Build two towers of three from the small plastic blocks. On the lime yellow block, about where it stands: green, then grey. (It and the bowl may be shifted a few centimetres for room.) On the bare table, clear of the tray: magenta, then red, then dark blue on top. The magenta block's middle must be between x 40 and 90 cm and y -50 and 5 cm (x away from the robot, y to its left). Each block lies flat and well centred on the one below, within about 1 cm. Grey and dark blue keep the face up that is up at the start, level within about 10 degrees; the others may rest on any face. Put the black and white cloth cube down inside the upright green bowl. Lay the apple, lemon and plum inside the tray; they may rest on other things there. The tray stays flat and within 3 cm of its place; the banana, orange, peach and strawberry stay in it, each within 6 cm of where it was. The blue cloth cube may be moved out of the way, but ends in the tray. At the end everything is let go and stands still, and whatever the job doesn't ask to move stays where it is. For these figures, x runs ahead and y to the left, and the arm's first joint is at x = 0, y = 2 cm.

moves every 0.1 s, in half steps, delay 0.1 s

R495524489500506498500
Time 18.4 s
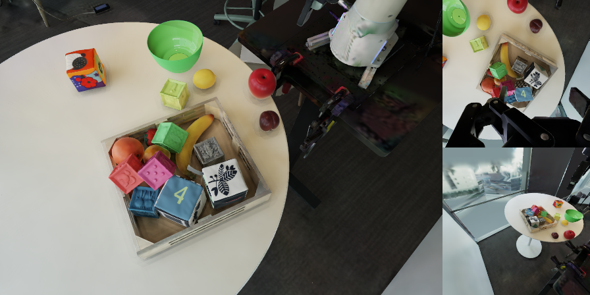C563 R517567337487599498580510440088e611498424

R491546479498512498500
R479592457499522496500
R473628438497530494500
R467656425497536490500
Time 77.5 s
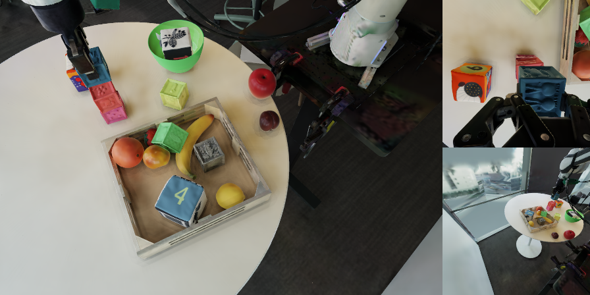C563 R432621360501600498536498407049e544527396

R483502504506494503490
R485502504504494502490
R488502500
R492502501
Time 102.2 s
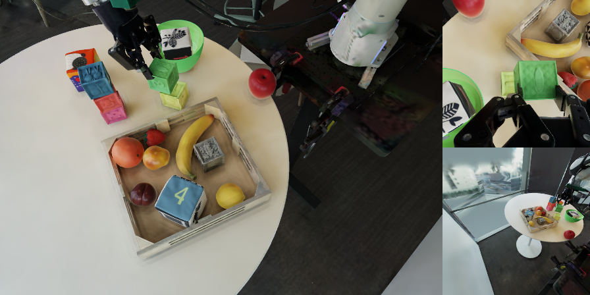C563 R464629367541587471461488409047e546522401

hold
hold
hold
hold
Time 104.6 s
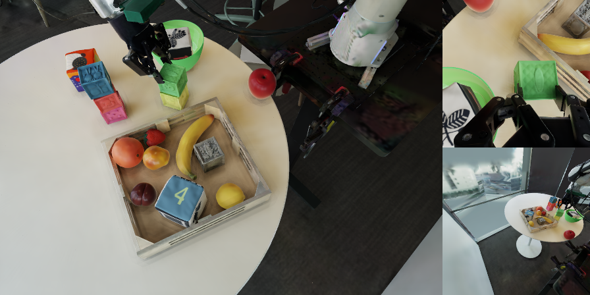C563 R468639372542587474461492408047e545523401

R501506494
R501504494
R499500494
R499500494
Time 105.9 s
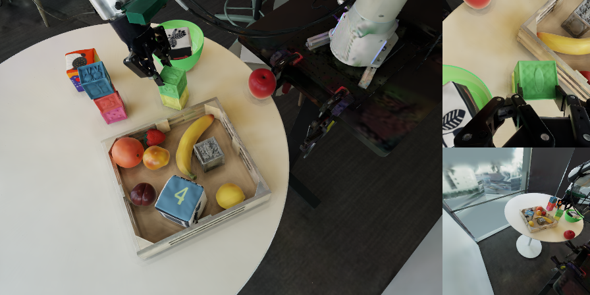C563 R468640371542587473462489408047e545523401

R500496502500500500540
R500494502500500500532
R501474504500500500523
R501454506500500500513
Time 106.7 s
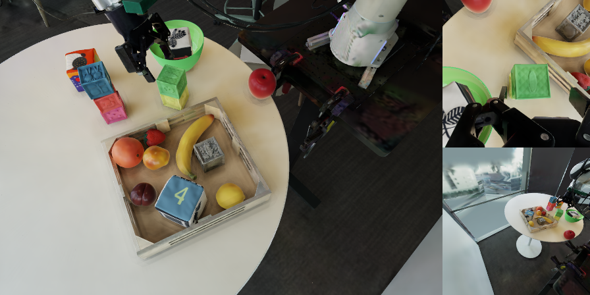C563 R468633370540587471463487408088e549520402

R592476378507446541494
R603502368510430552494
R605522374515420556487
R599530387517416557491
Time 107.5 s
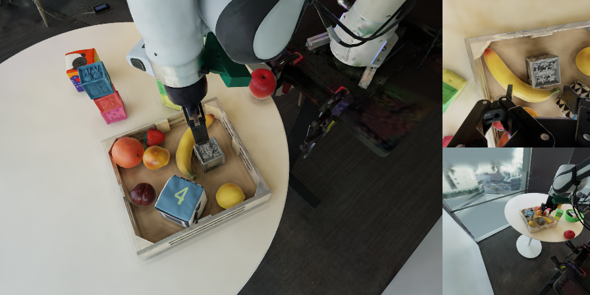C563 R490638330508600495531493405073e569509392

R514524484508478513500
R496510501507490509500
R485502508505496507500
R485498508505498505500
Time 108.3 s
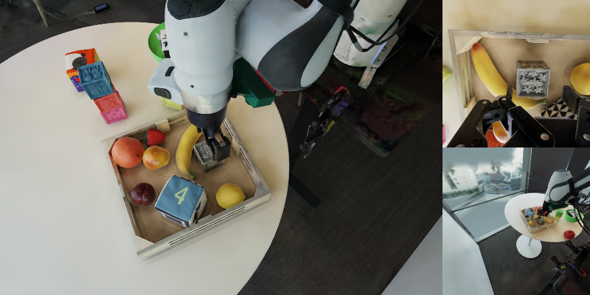C563 R494642326500600499545499411073e571510389

hold
hold
R500500496
hold
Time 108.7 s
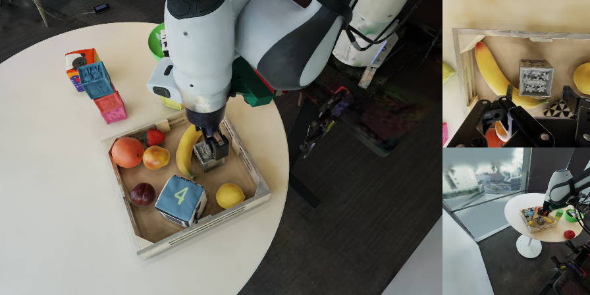C563 R494642327500600500545500411073e571510389

hold
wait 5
R500518500
R502538500500498500500
R502558500
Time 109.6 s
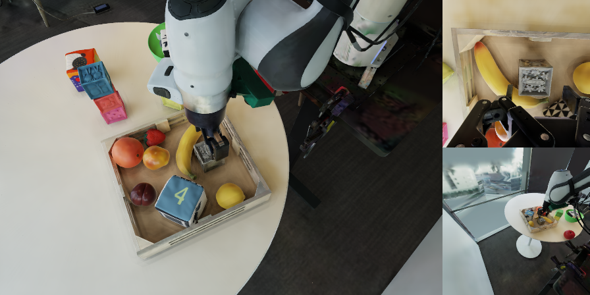C563 R493642326499600500545500411073e570510389

R504572500
R504566500
R504556500
R504542500
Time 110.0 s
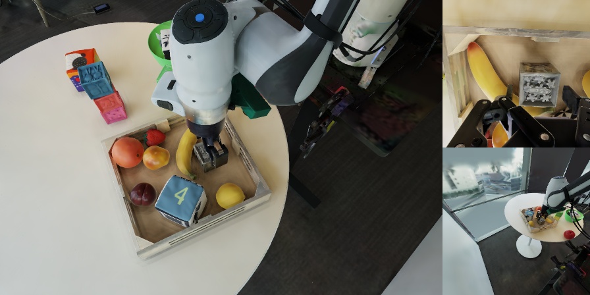C563 R493651326499600501545501411073e567513385

R504532499
R504520499
R504510499
R504504499
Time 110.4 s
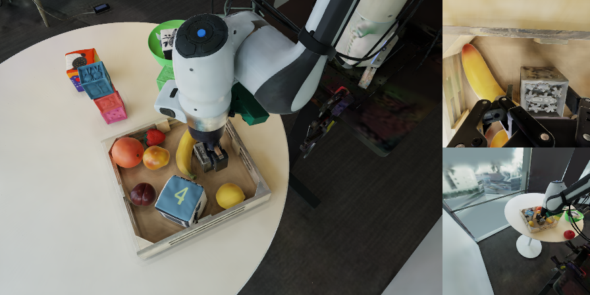C563 R493656327499600501545501411073e565515384

R504502499
R504502497
R504502499
R504502499
R504502499
R504502499
R504502499
hold
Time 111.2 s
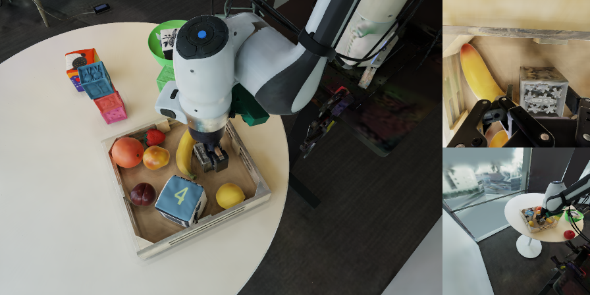C563 R493656326499600501545501411073e565515383

hold
hold
hold
hold
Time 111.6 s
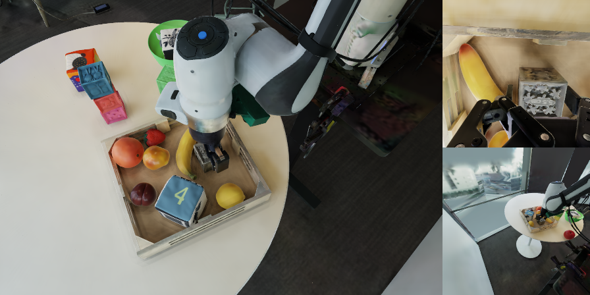C563 R494657326499600501546501411073e565515383

hold
hold
hold
hold
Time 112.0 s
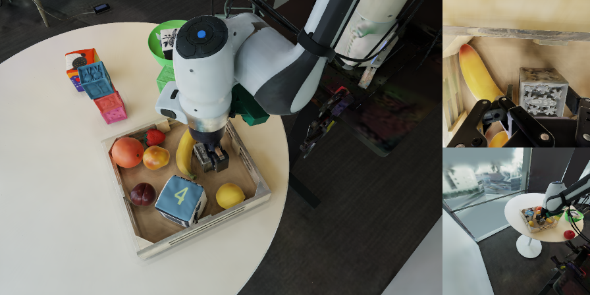C563 R494657327499600500545500411073e565515384

R500496500500498500460
R500496500500498500460
R500494500500500500460
R500494500500500500460
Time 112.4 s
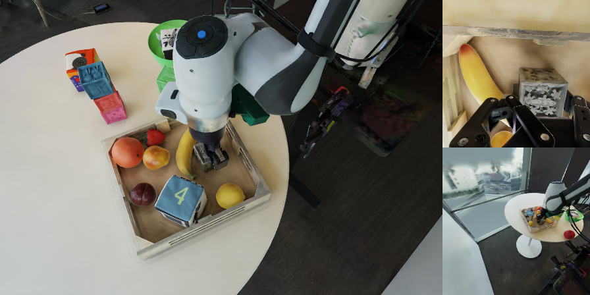C563 R494657326499600500546500411054e565515384

R500494500500500500460
R500492502500500498460
R500472502500500498460
R500454502
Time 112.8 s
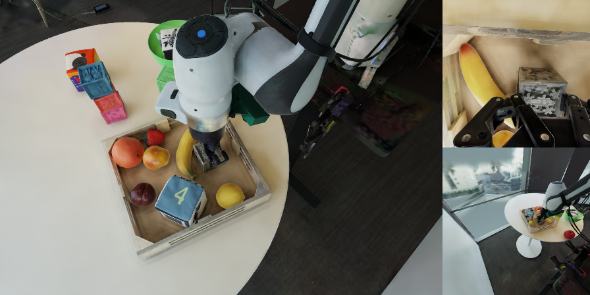C563 R494656326499600500546500411049e565515384

R497424510
R496400520502498498490
R479382554502480498490
R465374584502464498490
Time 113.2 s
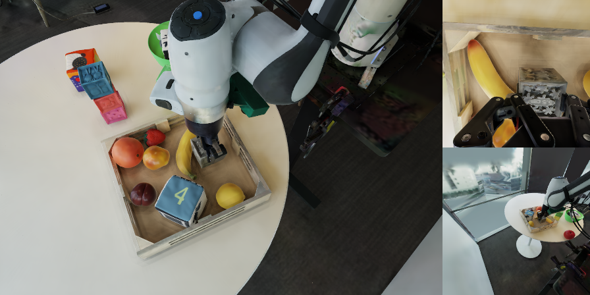C563 R492648327499600499547500412049e568512387

R451380615504446499490
R445388632504434499490
R444404642504426500490
R444414644504422500490
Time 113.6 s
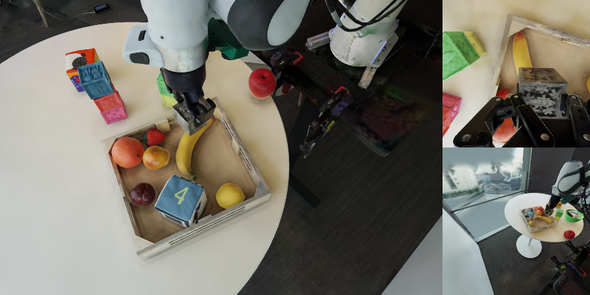C563 R483631341499600498569499427049e572506397

R444436642504426500490
R444452638504432499490
R454476611504450499490
R463492582504466499490
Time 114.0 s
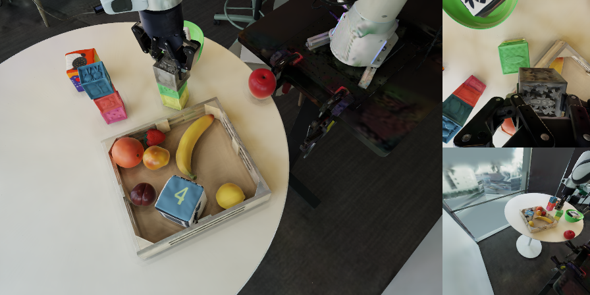C563 R473622363498600498590501457049e574504404

R480498544502480498490
R492500517502490496490
R496500501502494496490
hold
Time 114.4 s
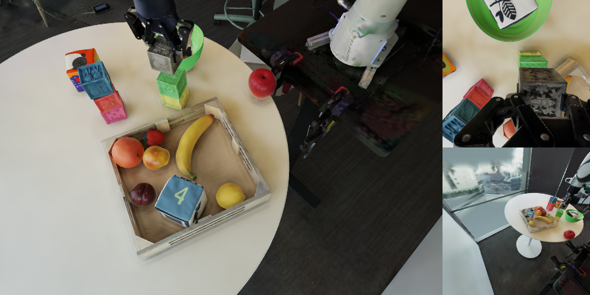C563 R470622371498600498594501467049e573503406

hold
hold
R496498498
R494498497
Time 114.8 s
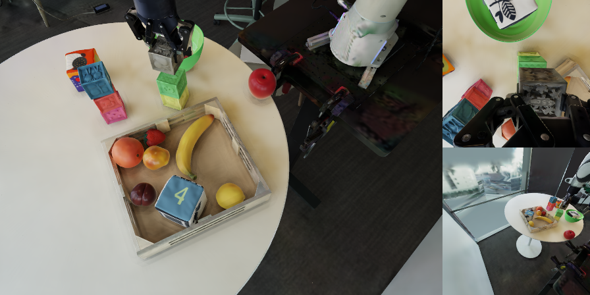C563 R470622371499600499595501468049e573504406

R494498499
R496500501
hold
hold
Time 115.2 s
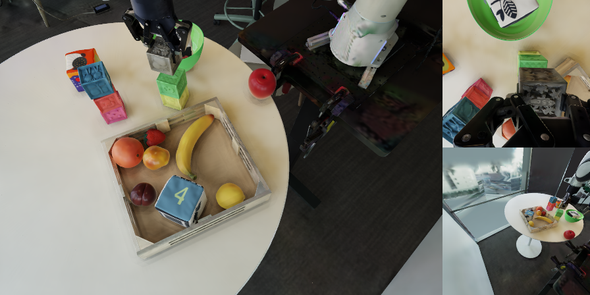C563 R470622370500600499595500468049e572504406

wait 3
R502514502500502500490
R502532502500504500490
R502544502
R500550500
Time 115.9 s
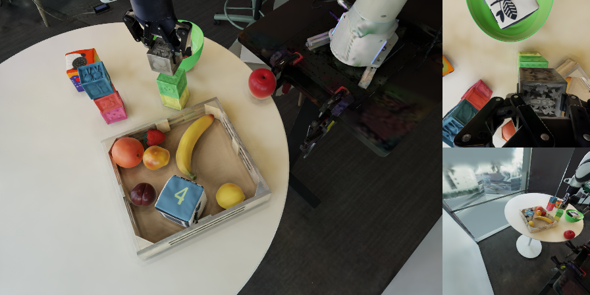C563 R470624371501600500595499468049e571504405

R498544498
R498536498498504504490
R498524498497504506490
R500512498497504506490
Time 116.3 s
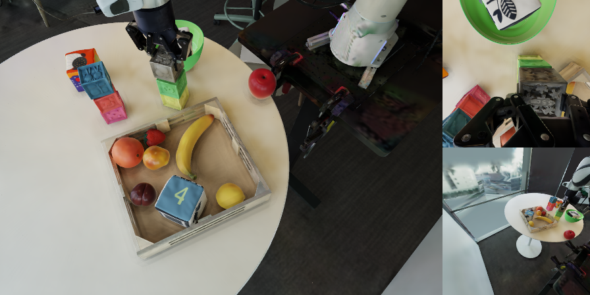C563 R470630371502600500595499468049e569506404

R500506498497504506490
R502504496
R502502496
R502504498
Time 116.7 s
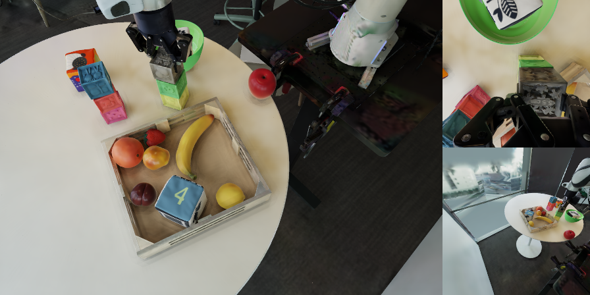C563 R469630371501600500595499467049e568506404

R504502499
R504500499
R504496499
R504494499
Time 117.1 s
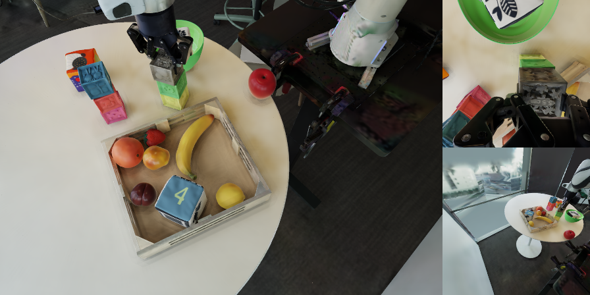C563 R469632371499600499594500466049e568506404

R504494499
R504494500
hold
hold
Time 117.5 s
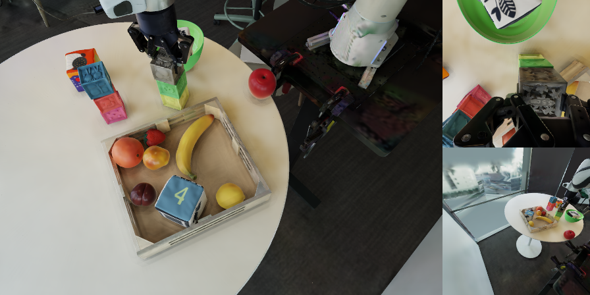C563 R470631371499600499594501466049e569506404

hold
hold
hold
R498500500500498498540
R498500500500498498540
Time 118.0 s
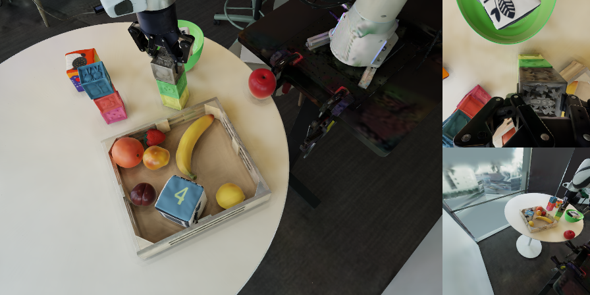C563 R470630371499600499594501466049e569506404

R498498500500498498540
R498496500500498498531
R498474500500498498521
R498452500500498498512
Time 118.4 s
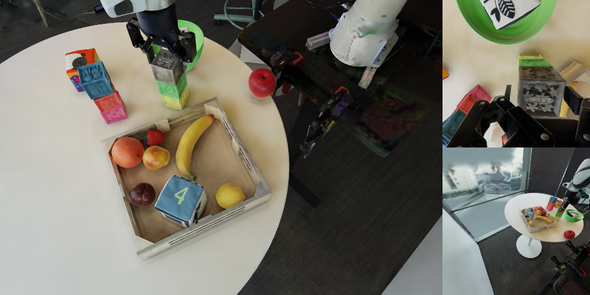C563 R470630371499600499594501466081e570505404

R514422502
R528398503
R581424512
R628456520
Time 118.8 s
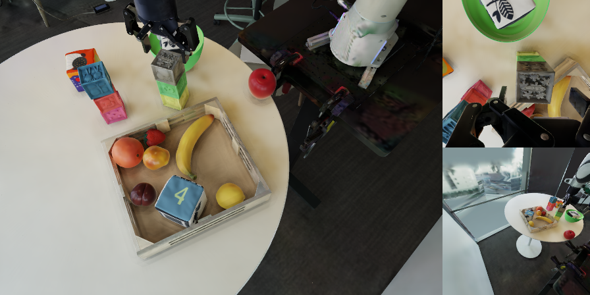C563 R471621370499600498594500466088e575503407

R670506527
R691538532506498499500
R689558534506496503500
R683566533505496505500
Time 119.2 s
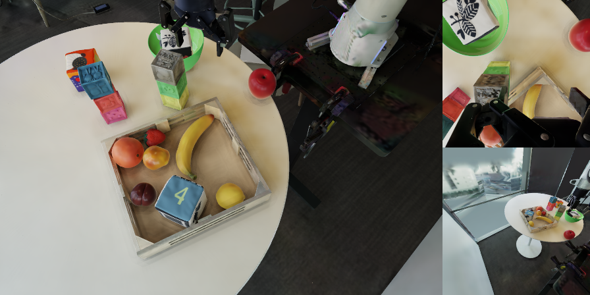C563 R493621372502600498594497466088e589498413

R671574534503496506500
R661578532503498506500
R628566526503498508500
R596552520503498508500
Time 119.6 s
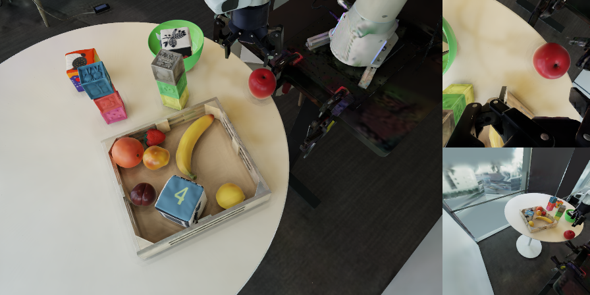C563 R518633376503600499595497467088e602497418

R551526512501498506500
R519508506501498506500
R500496502
R492492499
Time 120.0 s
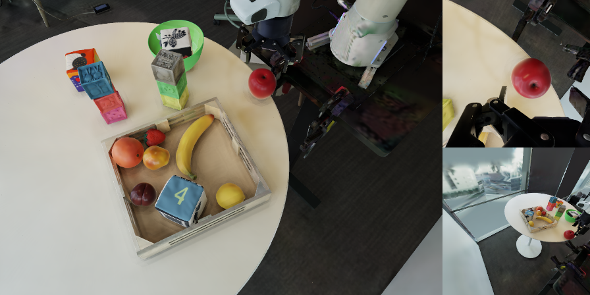C563 R528639378502600500595498468088e607497420

R492492499
R494494499
R494494499
R498496500
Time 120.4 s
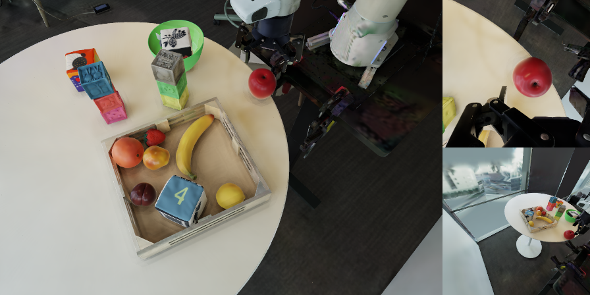C563 R528638378500600500595500468088e608497421

hold
hold
hold
hold
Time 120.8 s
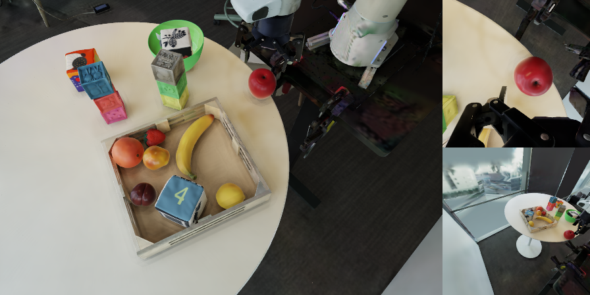C563 R528638378499600500595501468088e608497421

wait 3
R500520498
R500538496
R500558496
R500574496
R498582498
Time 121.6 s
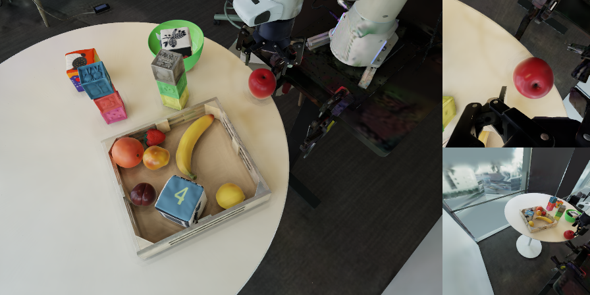C563 R528641377498600499595502469088e605497419

R498586498
R496576498
R496564498
R494552497
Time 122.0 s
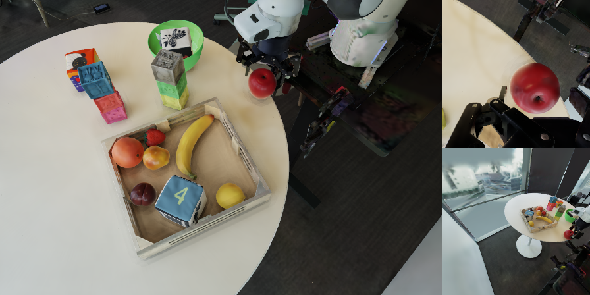C563 R529651377498600500595502469088e596497414

R492544497
R491532495
R491522495
R489516495
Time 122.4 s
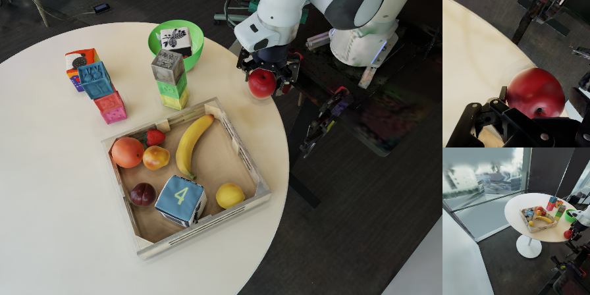C563 R529656378498600500595502469088e590498410

R489512495
R491510495
R491510495
R492510497
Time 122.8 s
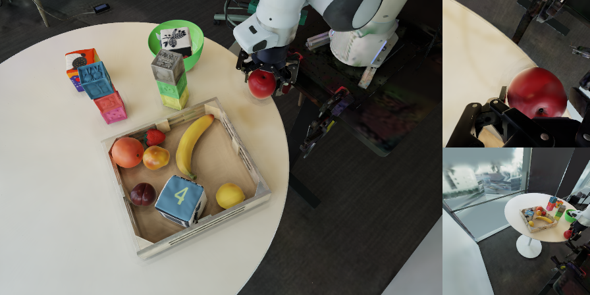C563 R529656377498600500595502468088e589499410

R494508499
R496506501
R498502502
hold
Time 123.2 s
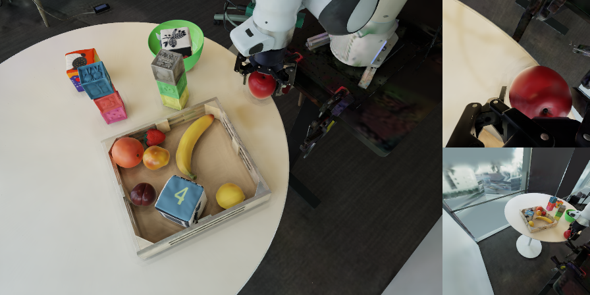C563 R528658377500600500595501468088e587499408

hold
R502496502
R502496500
R502496500
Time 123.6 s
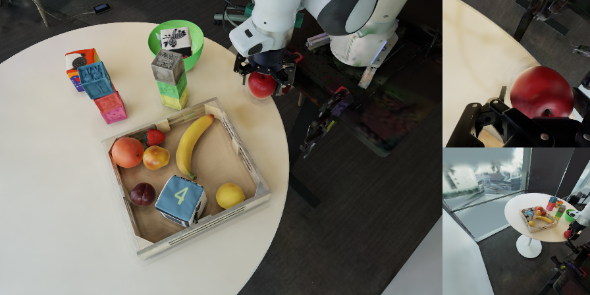C563 R528658377500600500595500468088e586499408

R502496500
R502496500
R502496502
R502496502
R502496502500500500460
R502494502500500500460
R504496502500500500460
R504496502500500500460
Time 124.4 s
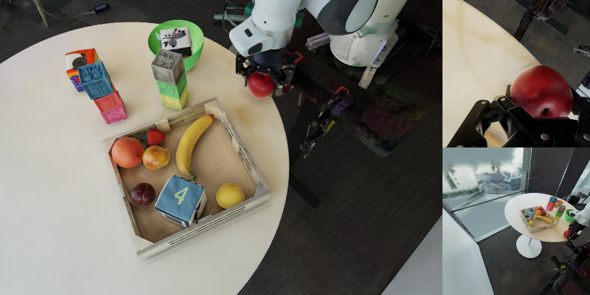C563 R527658377499600500595501468073e586499408

R506498503500500498460
R504496502500500498460
R502476502500500500460
R502454500
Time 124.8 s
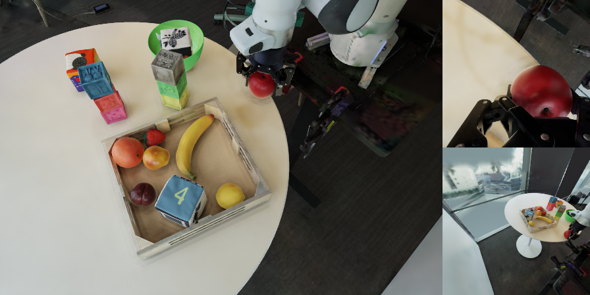C563 R528657377499600500595501468072e588499409

R494430485
R483412472
R460412431
R439420394
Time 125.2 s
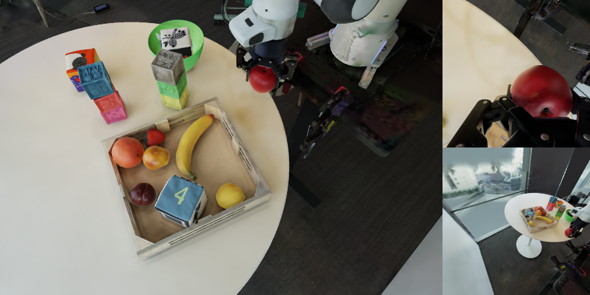C563 R527649375500600499595500469072e594498413

R422440363
R414458348
R409480341506504497490
R403500339507504495490
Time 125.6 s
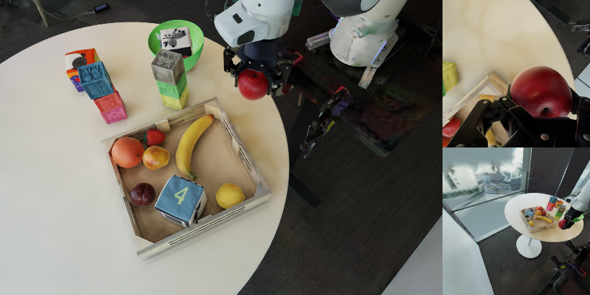C563 R518636357497600497595502470072e595498412

R399522338507504495490
R397540340507504495490
R410570366509504495490
R425594392508504497490
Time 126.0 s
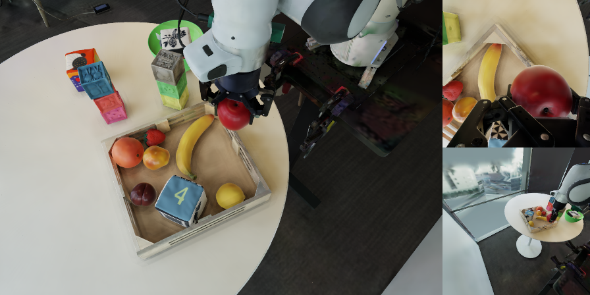C563 R506634335498600497595501470072e583502401

R448606431508504497490
R465608459506504499490
R475594475
R480580483
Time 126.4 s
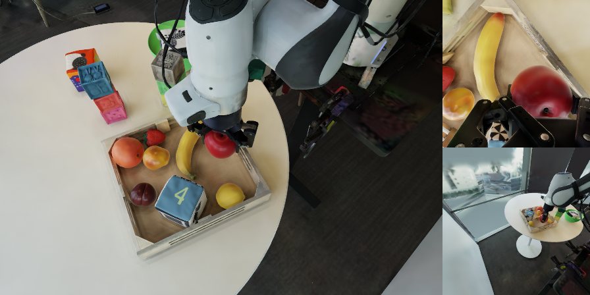C563 R501645326501600499595499470072e571509391

R484562486
R484550486
R486538486
R486530486
